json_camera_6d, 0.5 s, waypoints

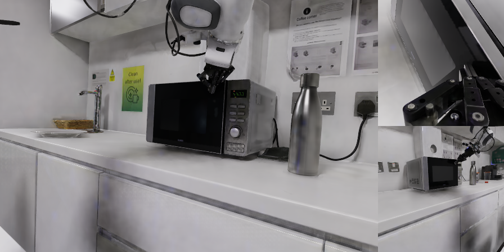R 74 -120 741, -9 55 83, 87 -36 33, 0. Camera 131, 5 -100 -4
{"arm": {"position": [0.074, -0.120, 0.741], "rotation": [-0.480, -0.755, 0.446, 0.873, -0.360, 0.330], "gripper": 0.000}}

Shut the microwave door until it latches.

{"arm": {"position": [0.099, -0.121, 0.775], "rotation": [-0.485, -0.758, 0.435, 0.872, -0.383, 0.306], "gripper": 0.000}}
